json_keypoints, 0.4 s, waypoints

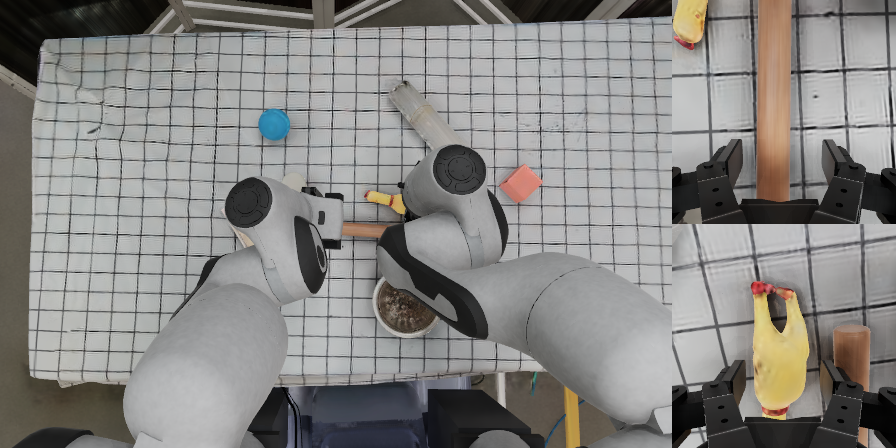R 497 -82 37, 0 5 -100, -99 15 1, 53. L 447 92 38, -2 -26 -97, -100 5 1, 56. Camera 359 60 1004, 10 0 -99, 1 -100 0
{"right": {"points": [497.3, -88.2, 156.8, 533.2, -88.1, 36.7, 461.5, -76.9, 37.2]}, "left": {"points": [449.4, 123.1, 153.9, 409.4, 94.0, 38.2, 485.0, 90.3, 37.8]}}

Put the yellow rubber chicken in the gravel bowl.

{"right": {"points": [498.4, -87.3, 144.5, 534.8, -87.0, 24.5, 462.7, -75.6, 24.8]}, "left": {"points": [455.1, 118.7, 141.1, 415.1, 88.7, 25.6, 491.0, 84.9, 25.3]}}
